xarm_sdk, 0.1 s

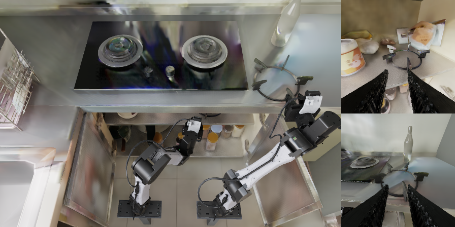R 306 -419 450, 99 7 -11, 7 -100 -2, 42. L 412 -87 92, 95 -26 -16, -26 -96 -1, 42. Camera -238 5 1218, 52 3 -85, 2 -100 -2
right.set_servo_cartesian([306.1, -418.8, 450.5, -171.8, -83.6, -4.0])
right.set_gripper_position(378)
left.set_servo_cartesian([411.9, -86.7, 92.2, -175.8, -81.0, -19.4])
left.set_gripper_position(382)

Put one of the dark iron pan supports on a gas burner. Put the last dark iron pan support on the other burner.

right.set_servo_cartesian([317.0, -427.9, 444.3, -173.4, -83.2, 1.3])
right.set_gripper_position(370)
left.set_servo_cartesian([428.0, -108.8, 87.6, -175.1, -81.4, -20.1])
left.set_gripper_position(372)
